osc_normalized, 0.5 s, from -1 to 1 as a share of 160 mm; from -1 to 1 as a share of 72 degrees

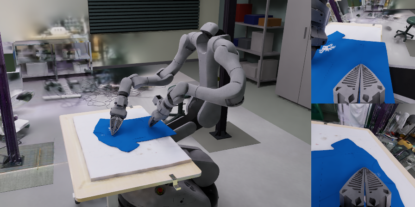R 626 41 35, 42 60 -68, 90 -34 26, 0. L 381 2 35, 23 -61 -76, -96 -27 -7, 0. Camera 961 1686 828, -32 -88 -34, -94 34 0

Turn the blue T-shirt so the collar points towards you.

[-0.010, -0.058, 0.000, 0.000, 0.000, 0.000, 1.00, -0.029, 0.045, -0.003, 0.000, -0.001, 0.000, 1.00]
